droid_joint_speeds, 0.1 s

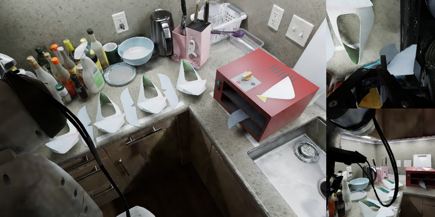R joints 40 18 7 -98 5 126 22, 459 513 265, 2 19 -98, -40 90 17, 43. Camera -11 -174 862, 60 13 -79, 8 -99 -10

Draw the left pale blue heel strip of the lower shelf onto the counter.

[-0.03, 0.39, 0.00, 0.42, 0.01, -0.02, -0.05, 0.95]
